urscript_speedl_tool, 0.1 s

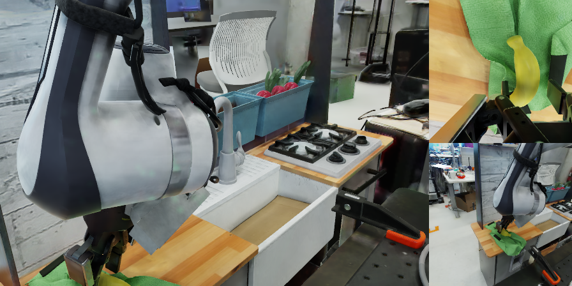R -162 394 457, -23 97 10, -39 0 -92, 45. Camera 445, 0 38 93, 100 0 0

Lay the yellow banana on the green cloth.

speedl(in_tool([-0.001, 0.000, -0.184, 0.00, 0.00, 0.00]), a=5)
rq_move(118)
